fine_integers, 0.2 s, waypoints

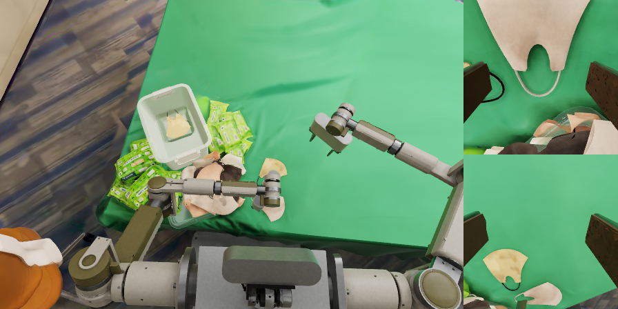R 516 -285 147, 0 0 -100, -68 -73 0, 84. L 314 -50 50, 1 3 -100, -88 48 1, 83. Camera 43 57 1278, 35 2 -94, 3 -100 -1
51577,-28450,14680,29206,-11516,72,8369,31397,-4994,5046,-15921,26865,296,8326

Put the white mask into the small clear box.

51577,-28450,14680,29206,-11516,72,8378,31097,-4975,2639,-16106,26781,294,8400
